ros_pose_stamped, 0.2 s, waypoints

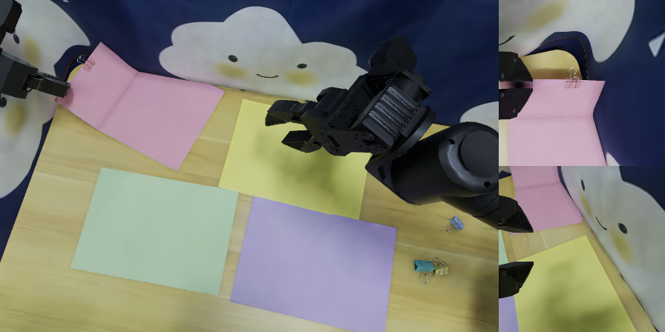R 437 28 171, 20 49 -85, -39 -75 -53, 39. L 470 470 102, 34 -8 -94, -29 -96 -3, 9. Camera 174 33 793, 29 6 -96, 19 -98 0
right_pose: {position: {x: 0.4366, y: 0.0279, z: 0.1714}, orientation: {x: -0.936, y: 0.222, z: -0.042, w: 0.271}}
right_gripper: {position: 0.0390}
left_pose: {position: {x: 0.4700, y: 0.4700, z: 0.1021}, orientation: {x: 0.973, y: -0.148, z: 0.177, w: 0.012}}
left_gripper: {position: 0.0086}

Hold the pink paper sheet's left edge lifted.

right_pose: {position: {x: 0.4235, y: -0.0347, z: 0.1609}, orientation: {x: -0.938, y: 0.237, z: -0.037, w: 0.250}}
right_gripper: {position: 0.0393}
left_pose: {position: {x: 0.4997, y: 0.4985, z: 0.0564}, orientation: {x: 0.973, y: -0.150, z: 0.174, w: 0.012}}
left_gripper: {position: 0.0000}
